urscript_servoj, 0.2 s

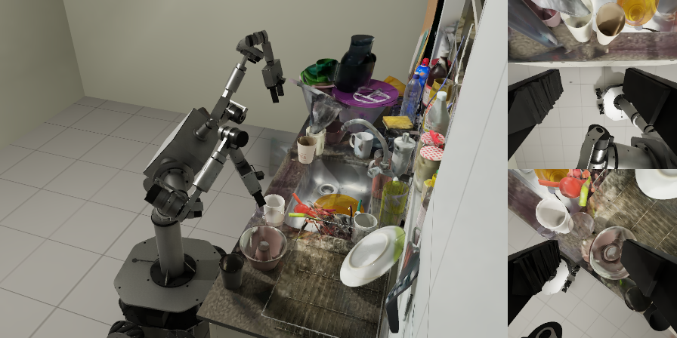R joints 129 43 -38 -85 129 107 25, 555 -362 242, 32 17 -93, 51 -86 1, 72. L joints 55 -53 -137 -84 -134 105 -47, 523 359 293, 25 -5 -97, -16 -99 1, 72. Base. Head 0 24. Camera 786 -1623 1236, -16 81 -56, 98 19 0
servoj([2.2439, 0.7496, -0.6609, -1.4878, 2.2496, 1.8758, 0.4389]) # right
rq_move(0) # right
servoj([0.9656, -0.9297, -2.3874, -1.4667, -2.3367, 1.8244, -0.8253]) # left
rq_move(2) # left
set_base([0.000, 0.000, 0.0000])
set_head([-0.0003, 0.4203])

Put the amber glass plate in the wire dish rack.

set_base([0.010, 0.001, 0.0051])
set_head([0.0000, 0.4186])
